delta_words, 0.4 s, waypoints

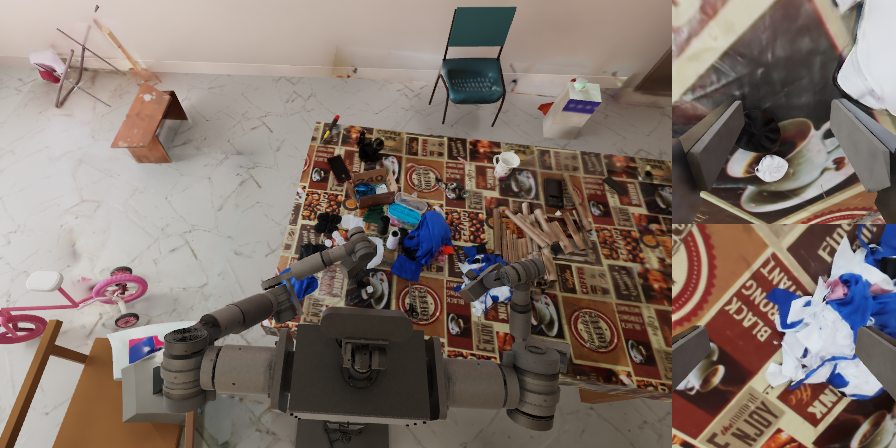R 491 1201 467, 2 96 28, 80 -18 57, 80. L 100 1294 559, 10 99 -3, 73 -5 68, 47. Camera 1331, 0 86 52, 100 0 0

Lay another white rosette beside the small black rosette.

R right 0 tipaway 0 L left 86 down 1 away 90 tipaway 1 ccw 14 tipleft 6 close 1
